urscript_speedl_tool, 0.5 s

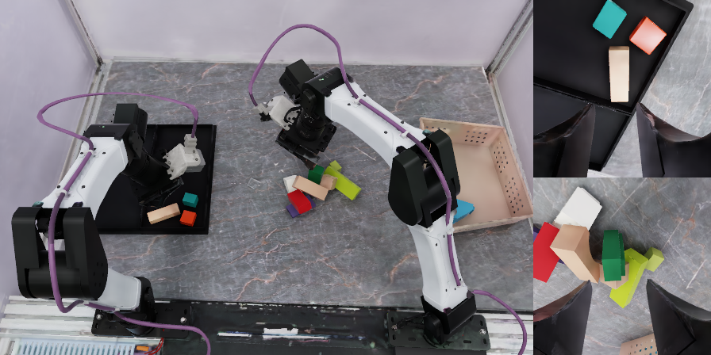R 96 852 543, -14 98 13, 49 -4 87, 50. L -250 856 444, 30 94 13, 37 1 -93, 35. Camera 955, -1 87 50, 100 1 0

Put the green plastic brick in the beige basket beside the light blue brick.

speedl(in_tool([0.000, 0.000, 0.000, 0.00, 0.00, 0.00]), a=5) # right
rq_move(100) # right
speedl(in_tool([0.000, 0.000, 0.000, 0.00, 0.00, 0.00]), a=5) # left
rq_move(146) # left
